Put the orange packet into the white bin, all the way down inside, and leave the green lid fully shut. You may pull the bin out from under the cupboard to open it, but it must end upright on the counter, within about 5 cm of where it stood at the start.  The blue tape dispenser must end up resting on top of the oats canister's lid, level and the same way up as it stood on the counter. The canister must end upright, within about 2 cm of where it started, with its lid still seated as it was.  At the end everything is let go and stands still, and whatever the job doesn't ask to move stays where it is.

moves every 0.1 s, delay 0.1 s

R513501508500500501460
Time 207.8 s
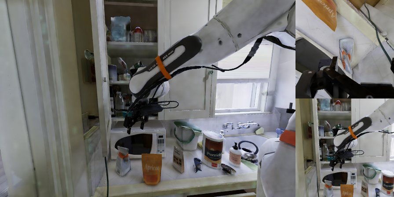C506 R482563374482598511429495429084e582468291

R525503515499500502460
R537504523499500504460
R532502519499499504460
R533500518500499505460
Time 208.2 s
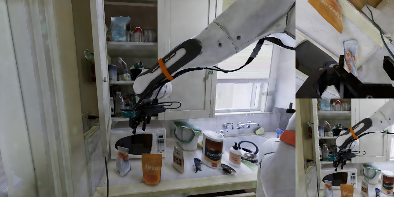C506 R488565379482598510429494430059e583468292

R534499517500499506460
R538499519500499506460
R531499514501499506462
R532499515501499506471
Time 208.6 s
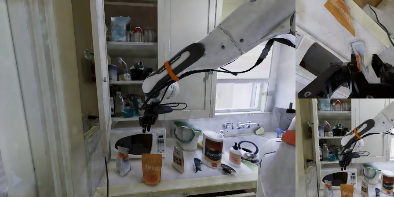C506 R499566385479597509429491430024e585468291

R533500515501499506480
R538500518501499506489
R531499515501499505500
R532499515502500506500
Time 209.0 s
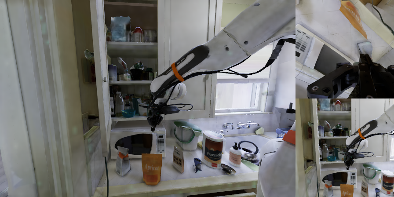C506 R509567390476597509429488430000e588468291

R533500515502500506500
R538501517502500506500
R531499513502500505500
R532499514502500505500
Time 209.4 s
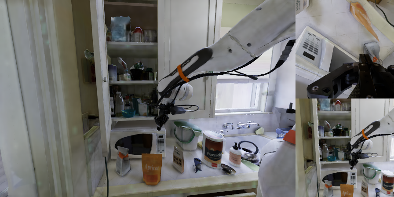C506 R519568396473596509429486431000e590469290

R533499515503500506500
R539500517503500506500
R531499513503500506500
R533499513503500505500
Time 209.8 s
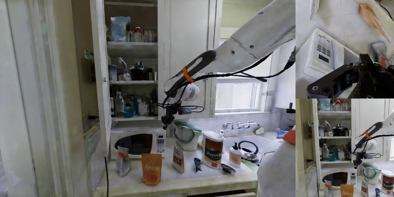C506 R529569401470595510429484432000e592469290

R534499514503500506500
R539499516504500506500
R531499513503500505500
R532499513504500505500
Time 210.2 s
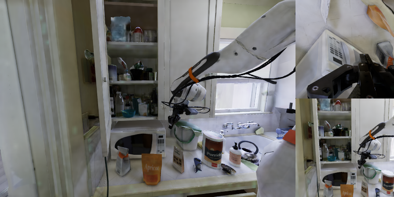C506 R540570405467594511429483432000e594469291

R533499513504500505500
R539500516504501505500
R532500513504501504500
R534500514504501504500
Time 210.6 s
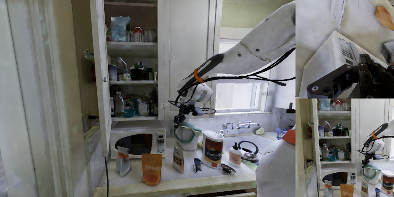C506 R551571409464592513429482432000e596469291

R535499515504501504500
R540500518505501505500
R533499516504501504500
R535499517505501504500
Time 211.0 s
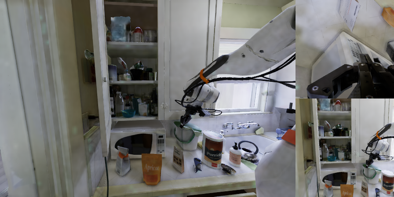C506 R561571412461590516428481433000e597470291

R537499518505501503500
R543499520505502503500
R535499518504501502500
R537499518504501502500
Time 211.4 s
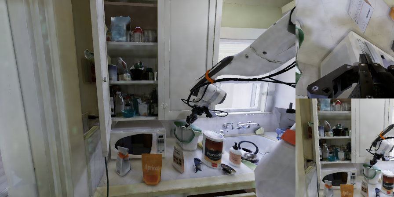C506 R572572415458589520427481434000e599470292

R538499518504501502500
R544500518505502503500
R535500515504501503500
R537499514504501503500
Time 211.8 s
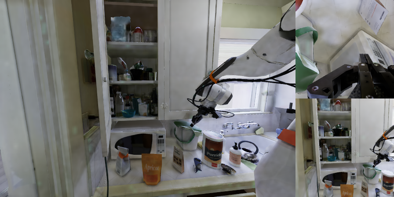C506 R583572419457587525426481435000e599470294

R538499514504501502500
R543498516505501503500
R534498513504501502500
R536499513504501502500
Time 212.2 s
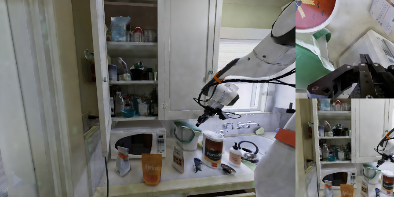C506 R595573421456585530424483437000e599470296

R537499515504501502500
R542500516505501503500
R533499514504500502500
R535501516505500502500
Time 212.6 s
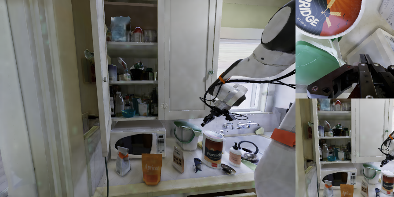C506 R606573424454582534423483439000e599470300

R536502519506500502500
R542504521506500503500
R535504518504500501500
R536507521504500500500
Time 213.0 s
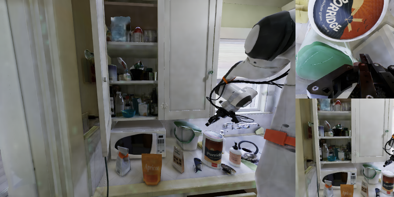C506 R617574427451577540422482439000e595470308

R536510525505499501500
R541513528506499502500
R537514522504499500500
R536520525504498500500
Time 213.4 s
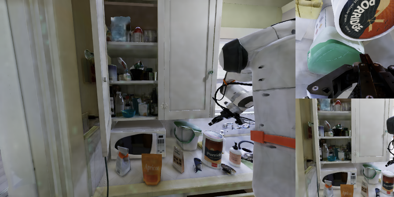C506 R626575431448573545422482440000e588474323

R531522530504498502500
R532524536506498504500
R527521529504498503500
R522524532504497504500
